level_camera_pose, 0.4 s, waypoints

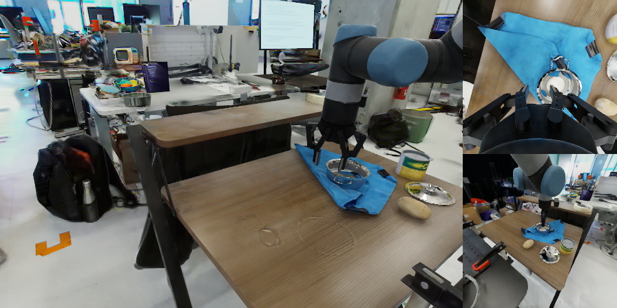R 252 297 609, 1 100 0, 87 -1 -50, 47. Camera 340, 2 43 90, 100 -4 0
R563574402501600500587499450047

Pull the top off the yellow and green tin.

R563574402500600500587500450085
